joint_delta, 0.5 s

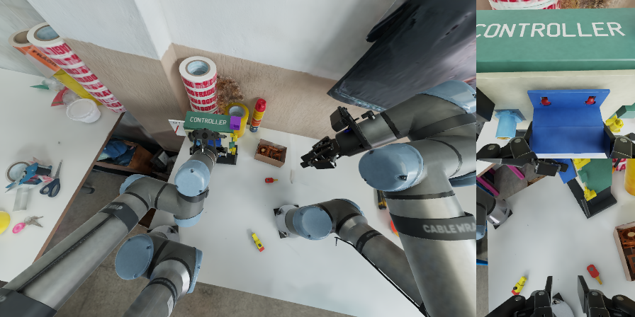R joints -87 -49 -121 -101 123 -48, 203 -281 327, -3 55 -84, 76 -53 -37, 33. L joints -115 -73 -144 -12 98 -10, 360 31 203, 65 -15 -74, -22 -98 0, 72. Camera 69 6 762, 37 -13 -92, -15 -99 7

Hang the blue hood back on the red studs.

R500500500500500500501 L502490503508499501460
